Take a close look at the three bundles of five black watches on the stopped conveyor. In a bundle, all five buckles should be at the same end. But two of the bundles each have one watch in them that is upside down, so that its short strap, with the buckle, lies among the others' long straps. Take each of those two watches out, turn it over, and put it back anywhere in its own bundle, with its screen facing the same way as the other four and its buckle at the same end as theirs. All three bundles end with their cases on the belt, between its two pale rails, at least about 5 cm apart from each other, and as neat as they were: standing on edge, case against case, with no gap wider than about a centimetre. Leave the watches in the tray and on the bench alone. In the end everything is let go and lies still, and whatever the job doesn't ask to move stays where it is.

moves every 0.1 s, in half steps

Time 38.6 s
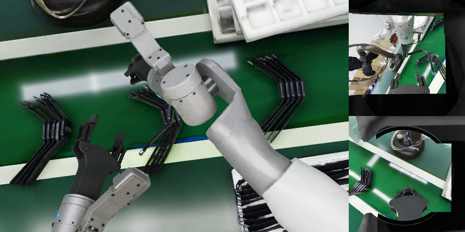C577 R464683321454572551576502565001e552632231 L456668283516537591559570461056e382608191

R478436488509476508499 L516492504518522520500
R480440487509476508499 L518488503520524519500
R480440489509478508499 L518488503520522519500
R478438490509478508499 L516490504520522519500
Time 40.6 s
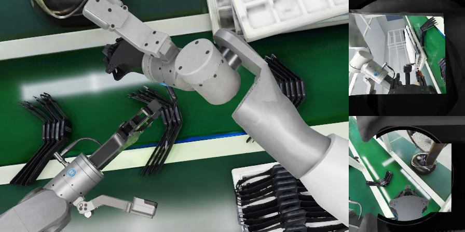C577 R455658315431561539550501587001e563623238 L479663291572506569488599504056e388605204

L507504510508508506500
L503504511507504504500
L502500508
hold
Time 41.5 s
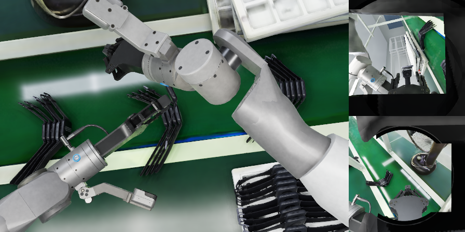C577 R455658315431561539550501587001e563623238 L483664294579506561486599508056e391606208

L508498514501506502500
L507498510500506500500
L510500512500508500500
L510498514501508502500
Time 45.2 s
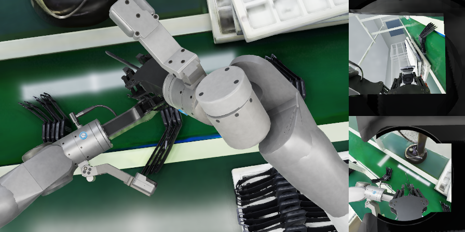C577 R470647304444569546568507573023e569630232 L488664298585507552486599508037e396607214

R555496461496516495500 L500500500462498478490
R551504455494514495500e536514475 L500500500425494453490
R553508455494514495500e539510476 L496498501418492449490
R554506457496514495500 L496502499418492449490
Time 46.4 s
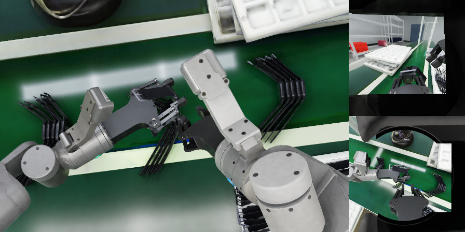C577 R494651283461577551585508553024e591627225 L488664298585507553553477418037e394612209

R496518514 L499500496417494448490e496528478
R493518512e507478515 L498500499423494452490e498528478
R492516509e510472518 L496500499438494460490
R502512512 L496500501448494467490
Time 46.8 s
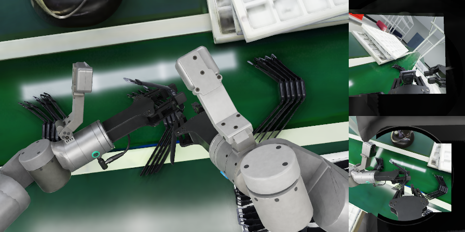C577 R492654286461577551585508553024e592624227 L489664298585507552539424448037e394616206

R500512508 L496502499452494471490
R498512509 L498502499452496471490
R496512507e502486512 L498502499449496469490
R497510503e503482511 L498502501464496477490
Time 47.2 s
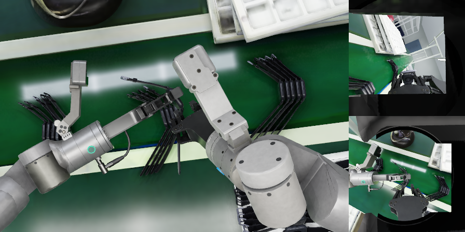C577 R491656287461577551585508553024e591623228 L488664298585507553521404480037e394617205

R504504505 L500502500487500491490e503516489
R503502503 Le502514491
hold
hold
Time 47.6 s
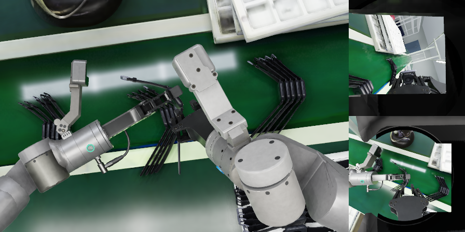C577 R491656287461577551585508553024e592622229 L488664298585507553519403483037e395619204

hold
hold
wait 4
R493514506499498498500
R488524514499496496500
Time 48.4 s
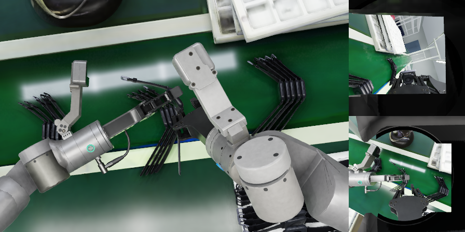C577 R491658289462577551584507553024e591622229 L488664298585507552519403483037e395619204

R484524511497496497500
R488516508497496497500
R490514507
R490512507
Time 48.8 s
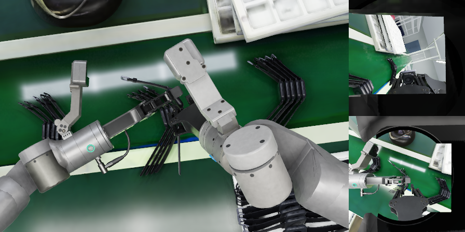C577 R489662291463579549584506555024e589622230 L488664298585507552519403483037e395619204

R491512505e496494507
R491512505e498492507
R494510508
R493510506
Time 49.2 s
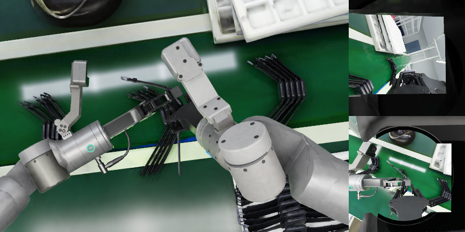C577 R488664292463579549583506555024e588621231 L488664298585507552519403483037e395619204

R494504500
R495500497
R497500497
R497500497
R497500497
R495500497
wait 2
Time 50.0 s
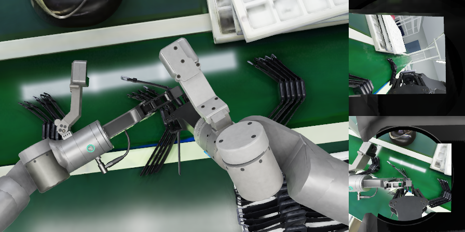C577 R488665292462579549583506555024e587621232 L488664298585507552519403483037e395619204

hold
hold
R500500500500500500476
R500500500500500500476
R500500500500500500488
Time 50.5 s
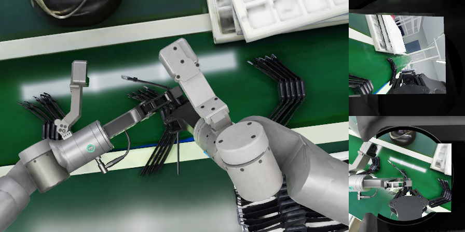C577 R488665292462579549583506555010e587622232 L488664298585507552519403483037e395619204

R502500501502500499491
R502500501502500499491
R501500502500500500491
hold
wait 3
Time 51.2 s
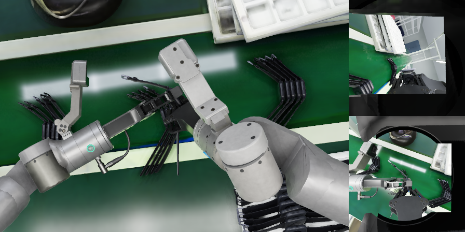C577 R487665292462579549583506555010e587622231 L488664298585507552519403483037e395619204

L500500500500500500520
L500500500500500500520
L500500500500500500514
hold
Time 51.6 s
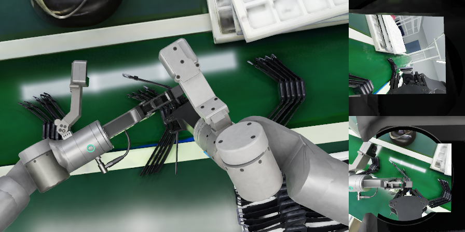C577 R488665292462579549583506555009e587622232 L488664298585507552519403483055e395619204

hold
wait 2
R516508506495506497491 L474498483
R533516513491512492491 L448496467
R532512517493512492491 L447500470
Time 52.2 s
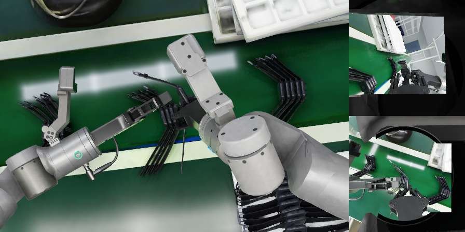C577 R492667294468582547586505550009e587621232 L482663295585507553519403483056e391617200

R514514506491516492491 L451498469
R501520496486520489491 L445496462e469490453
R493518492487516491491 L448500467e474494456
R494538495489516491491e471484523 L475498485
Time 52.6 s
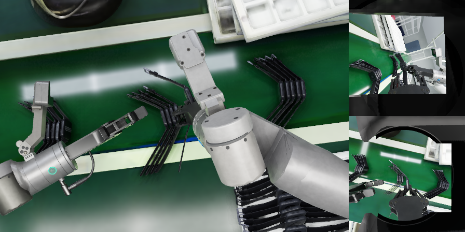C577 R494672293480588543592503538009e581622234 L473663288585507552519403483056e386615193

R498560499489518491491e470484524 L494498495
R501550502491512490491
R496542501494506495491
R495538504
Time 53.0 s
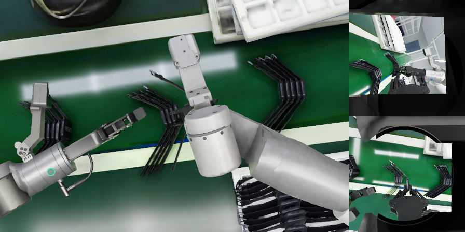C577 R494681295487591540595500531009e577621237 L472663288585507552519403483056e386615192

R496538499e498488509
R495532497e500482513
R502520506
R503518503
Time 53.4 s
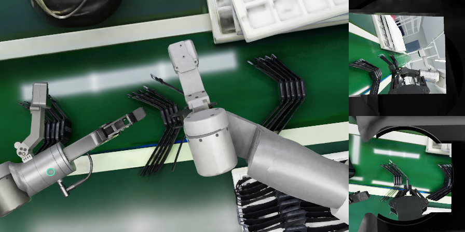C577 R493687295487591540595500531009e576619238 L472663288585507552519403483056e385615192

R498516501
R498518499
R495518497e498488507
R495518497e497486509
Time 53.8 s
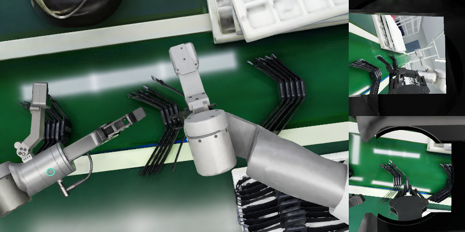C577 R493690295487591540595500530009e576619238 L472663288585507552519403483056e385615192

R499508502
hold
R496500499
R495500497
R495500497
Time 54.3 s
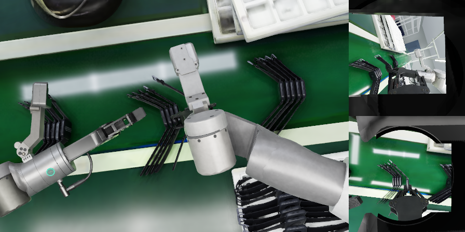C577 R493691295487591540595500531009e575618239 L472663288585507552519403483056e385615192

hold
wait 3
R498518501
R496534501
R499530498
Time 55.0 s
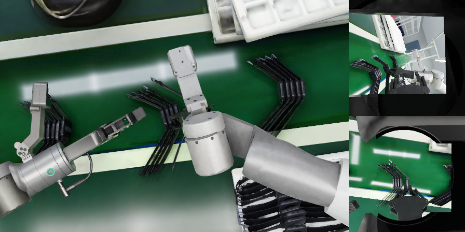C577 R492695295487591540595500531009e574619239 L472663288585507552519403483056e385615192

R499524498
R499524502
R500526500500502500491
R500520500
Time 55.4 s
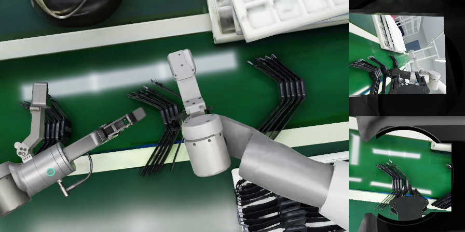C577 R492699296487590541595500530009e573620238 L472663288585507552519403483056e385615192

R499514498
R498512499
R496514499
R495516497
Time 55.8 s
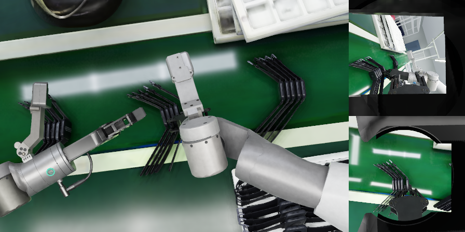C577 R491701295487590541595500530009e571621238 L472663288585507552519403483056e385615192

R496514499
R498508499
R499504498
hold
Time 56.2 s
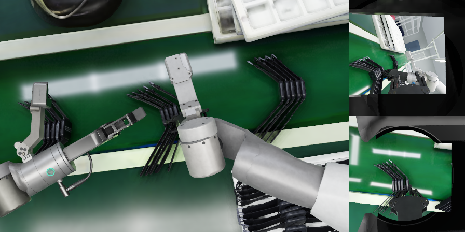C577 R490702295487591541595500530009e571622238 L472663288585507552519403483056e385615192

hold
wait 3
R502500499500502500514
R502500499500502500505
hold
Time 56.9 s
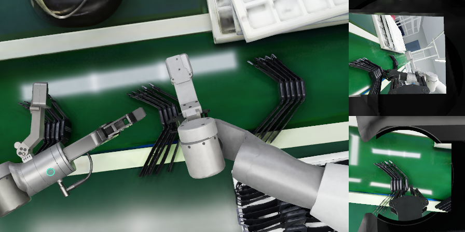C577 R490703295488591541596500530016e571622238 L472663288585507552519403483056e385615192

hold
hold
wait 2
R501482502
R501464502
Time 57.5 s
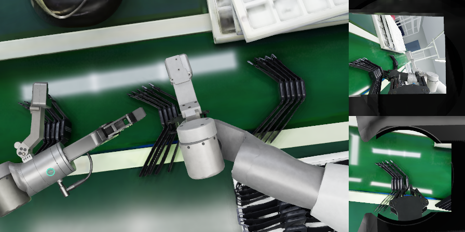C577 R490701295488591540596500529014e571622238 L472663288585507552519403483056e385615192

R504460505
R508466506
R522482518
R534492530
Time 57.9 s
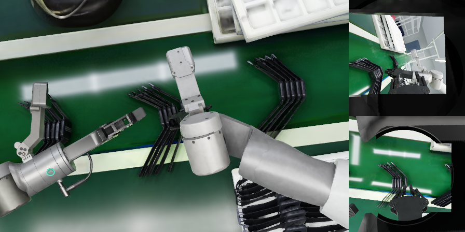C577 R492695296487591540595501530014e573620239 L472663288585507552519403483056e385615192

R533504528
R523510520
R512530511
R508548506
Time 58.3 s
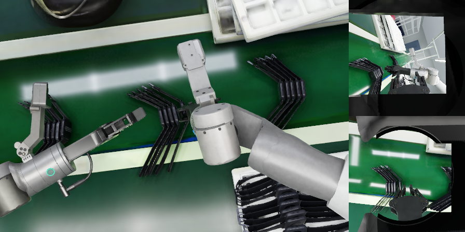C577 R496698300487590541596501529014e575619238 L472663288585507552519403483056e385615192

R492534494
R480512489
R475502493
R479502494
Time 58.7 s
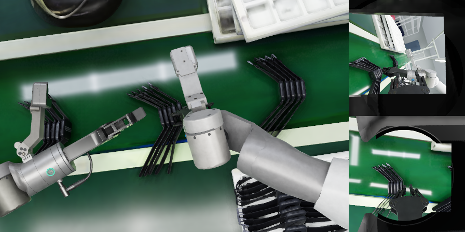C577 R492702299487590541596500529014e571621238 L472663288585507552519403483056e385615192

R491502497
hold
R509492502
R515482502
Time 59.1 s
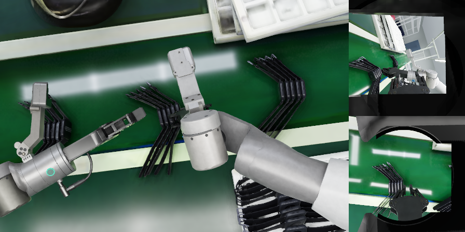C577 R492701298487591540596500529014e572621238 L472662288585507552519403483056e385615192

R521452502
R524428497
R524416495
R523418493
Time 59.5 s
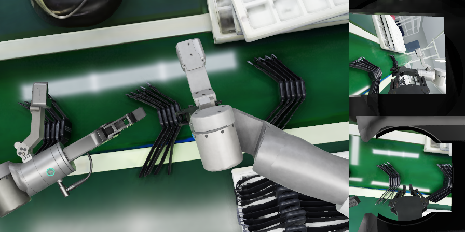C577 R496688296488591540596500529014e578617239 L472662288585507552519403483056e385615192

R515450500
R504482505
R503498503
hold
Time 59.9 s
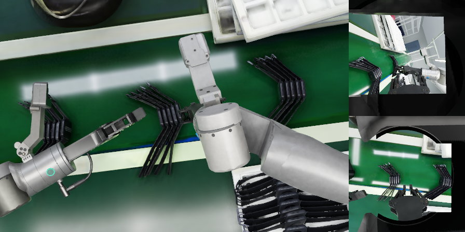C577 R497683296487591540596500529014e580615239 L472662288585507552519403483056e385615192

hold
hold
hold
hold
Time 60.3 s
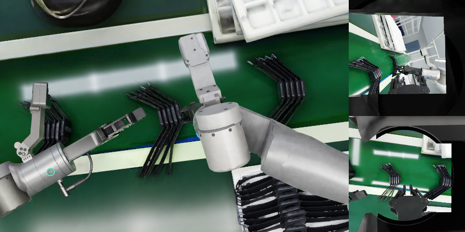C577 R497683296487591540596500530014e580615239 L472662288585507552519403483056e385615192

hold
hold
hold
hold
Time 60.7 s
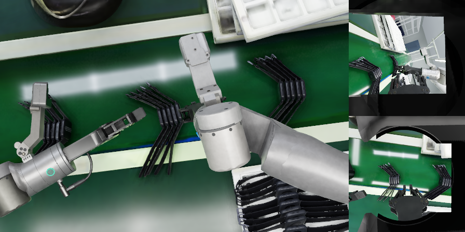C577 R497683296487591540596500529014e580615239 L472662288585507552519403483056e385615192

hold
hold
hold
hold
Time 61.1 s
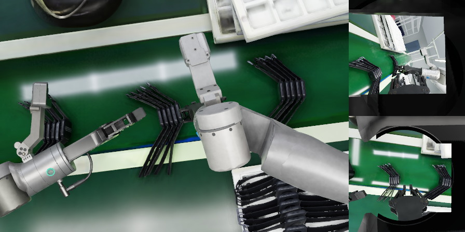C577 R497683296487591540596500529014e580615239 L472662288585507552519403483056e385615192

done
